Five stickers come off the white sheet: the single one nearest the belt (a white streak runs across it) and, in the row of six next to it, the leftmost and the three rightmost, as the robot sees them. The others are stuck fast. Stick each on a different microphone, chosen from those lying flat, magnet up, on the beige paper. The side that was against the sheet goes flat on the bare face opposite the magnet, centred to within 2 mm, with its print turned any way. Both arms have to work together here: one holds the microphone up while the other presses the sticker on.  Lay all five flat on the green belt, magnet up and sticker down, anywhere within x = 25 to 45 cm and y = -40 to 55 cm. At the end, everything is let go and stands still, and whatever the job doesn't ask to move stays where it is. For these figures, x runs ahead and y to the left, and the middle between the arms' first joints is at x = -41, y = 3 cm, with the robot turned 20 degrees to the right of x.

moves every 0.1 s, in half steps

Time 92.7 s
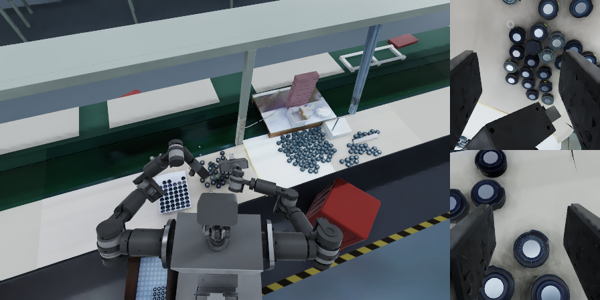C559 R515807416491576564599500514037e584758339 L480780376531595501438520576042e410750355

L510616480511506516500e525578459
L512606472512508515500e526574455
L515596465511508512500e523570451
L518580464512508507500e523564448
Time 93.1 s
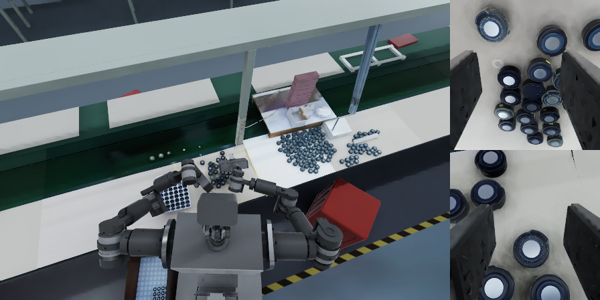C559 R515807416491576564599500514037e584758339 L482800371522597508440507580042e414764346

L518562464510510506500e521554452
L517548466508508505500e518542459
L514532473506506501500e511530467
L510516485e505518480
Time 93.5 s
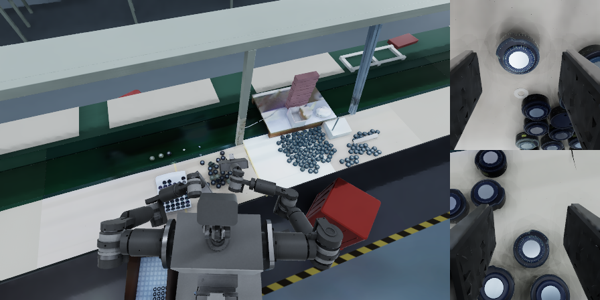C559 R515807416491576564599500514037e584758339 L486811364519597513446500584042e418773337

L504506493e503506492
hold
hold
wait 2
L502510504
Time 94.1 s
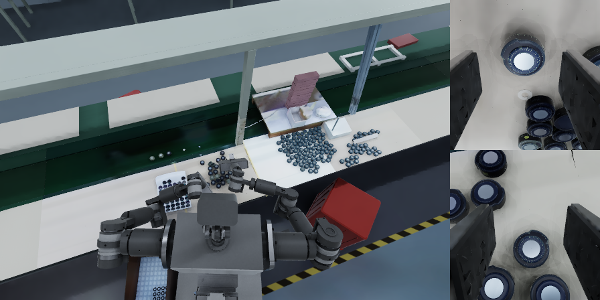C559 R515807416491576564599500514037e584758339 L487811364520597513446500584042e418774337

L506522506
L507526507
L506518506e485492512
L502514504e484490514
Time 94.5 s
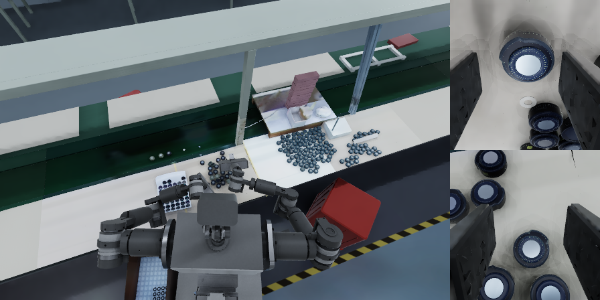C559 R515807416491576564599500514037e584758339 L488815365521597513446500584042e417774337

L502516504
L503514502
L502508501
hold
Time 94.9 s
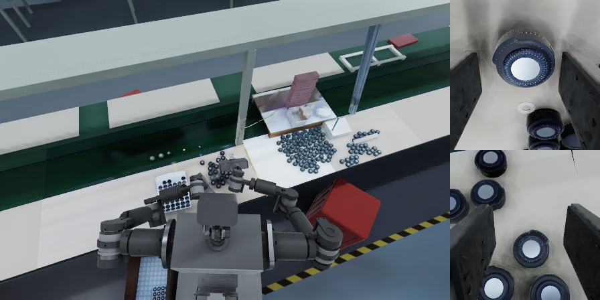C559 R515807416491576564599500514037e584758339 L489818365521597513446500584042e416774337

hold
L497502501502500501480
L500502500502500501480
L500500500500500500493
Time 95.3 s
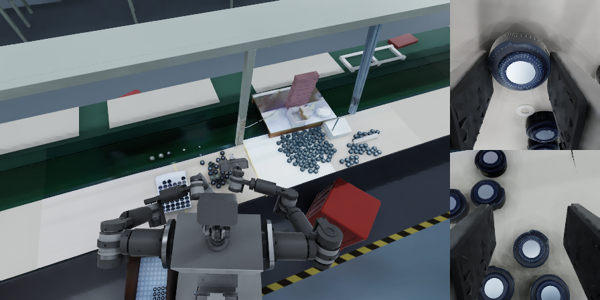C559 R515807416491576564599500514037e584758339 L489818366520597514446499584029e416774337

L500500500500500500493
L500486500500500500493
L500472500
L473448514500492500490
L447426528500482500490
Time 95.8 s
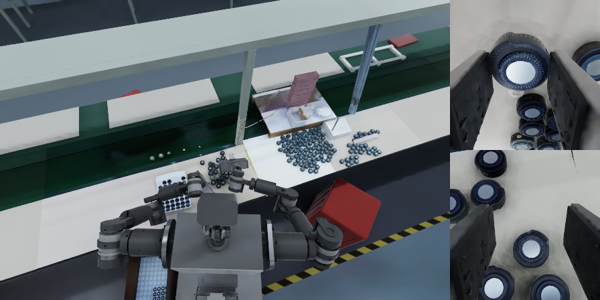C559 R515807416491576564599500514037e584758339 L485810367520597514442500582029e416772340

L433428536502480501504e471470531
L426434539502480501500e463468533
L422438541500480500490
L421440543500482500490
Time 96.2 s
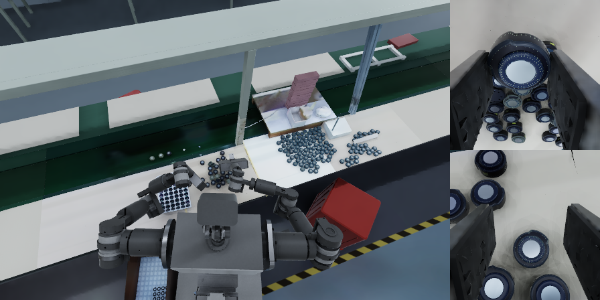C559 R515807416491576564599500514037e584758339 L469795376517597517431500572029e409766345

L421442543500482500504
L420442542500480500500
L455468524502488501490
L491492504e486488508
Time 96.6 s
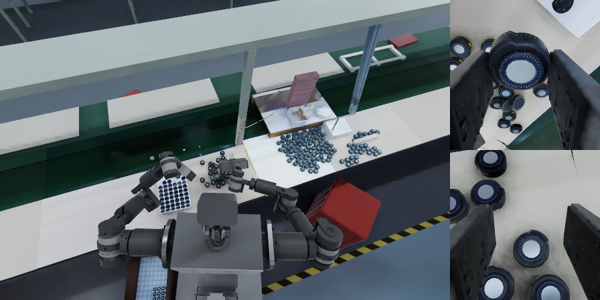C559 R515807416491576564599500514037e584758339 L456786383515597519423499564029e404761349

L500500500500500500504e490492505
hold
L500500500500500500490
hold
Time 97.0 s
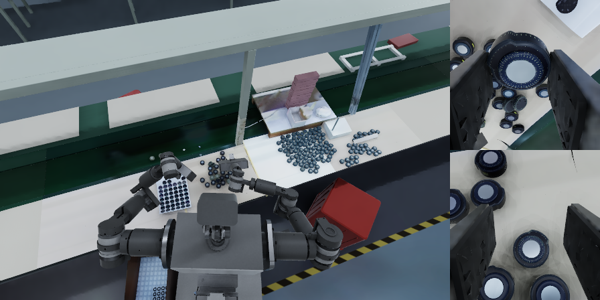C559 R515807416491576564599500514037e584758339 L456786382515597519423499564029e402761349

L491510511497496501504e490498501
L464534539494484501500e465498499
L425560571492470502490e433498494
L379580599490458501490e410492489
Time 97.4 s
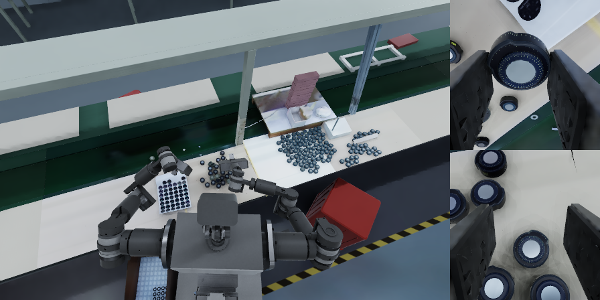C559 R515807416491576564599500514037e584758339 L445796394512598517414502551029e393760348

L335588614493448500504e394486481
L296584616499444502500e388478475
L270568604505444503490e394472469
L271546581510448504490e410470467
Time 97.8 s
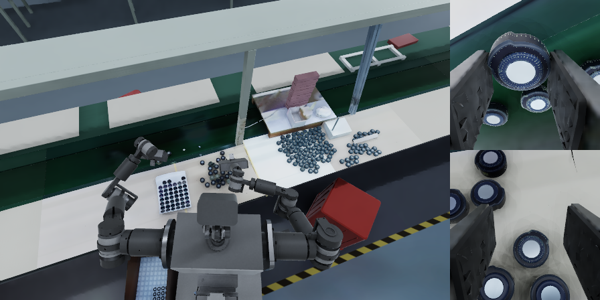C559 R515807416491576564599500514037e584758339 L400812417503598520401501512029e371755344

L307526552510460504504e431474471
L380512526506476501500e461484483
L454502509503490499490e485494493
L494500501
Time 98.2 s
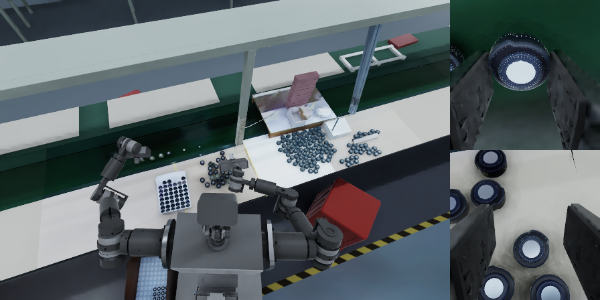C559 R515807416491576564599500514037e584758339 L378814423499597524400500496029e363752340

L500500500500500500504
hold
L500500500500500500490
L502512501
